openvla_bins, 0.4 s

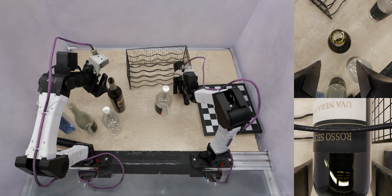R 215 -61 1083, -5 -33 94, 100 -6 3, 84. L -196 -57 766, 51 -14 85, 73 60 -33, 61. Camera 949, 0 -48 -88

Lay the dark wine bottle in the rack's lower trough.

134 154 106 121 130 128 244 128 128 128 128 128 128 178
